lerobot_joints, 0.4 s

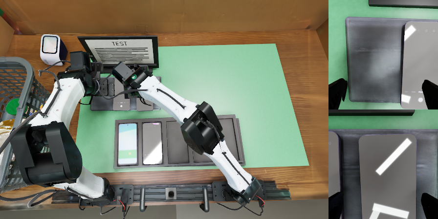R joints 46 145 130 -62 14 44, 415 117 45, 35 0 -94, -1 -100 -1, 94. L joints 6 105 74 -40 2 4, 408 285 83, 33 0 -94, 0 -100 -1, 94. Camera 66 32 791, 33 -1 -94, -3 -100 0
{"right_j1.pos": 45.7, "right_j2.pos": 145.0, "right_j3.pos": 129.9, "right_j4.pos": -62.4, "right_j5.pos": 14.0, "right_j6.pos": 44.4, "right_grip.pos": 99, "left_j1.pos": 6.5, "left_j2.pos": 105.0, "left_j3.pos": 73.9, "left_j4.pos": -40.1, "left_j5.pos": 1.7, "left_j6.pos": 4.2, "left_grip.pos": 98}

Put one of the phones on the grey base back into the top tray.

{"right_j1.pos": 45.6, "right_j2.pos": 145.5, "right_j3.pos": 128.5, "right_j4.pos": -61.8, "right_j5.pos": 14.1, "right_j6.pos": 44.3, "right_grip.pos": 100, "left_j1.pos": 6.5, "left_j2.pos": 105.0, "left_j3.pos": 73.9, "left_j4.pos": -40.1, "left_j5.pos": 1.7, "left_j6.pos": 4.2, "left_grip.pos": 99}
